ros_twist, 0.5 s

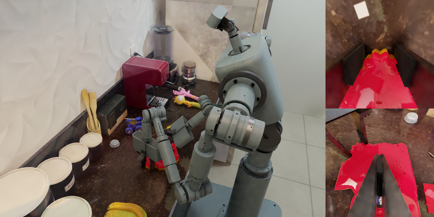R 328 126 70, 64 37 -67, 50 -87 0, 0. L 360 220 14, 0 1 -100, 96 -30 0, 47. Camera -27 995 948, 31 -77 -56, -93 -37 0

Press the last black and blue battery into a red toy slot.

right_twist: {linear: {x: -0.017, y: -0.010, z: -0.025}, angular: {x: 0.00, y: 0.00, z: 0.00}}
right_gripper: {position: 0.000}
left_twist: {linear: {x: 0.000, y: 0.000, z: 0.000}, angular: {x: 0.00, y: 0.00, z: 0.00}}
left_gripper: {position: 0.003}
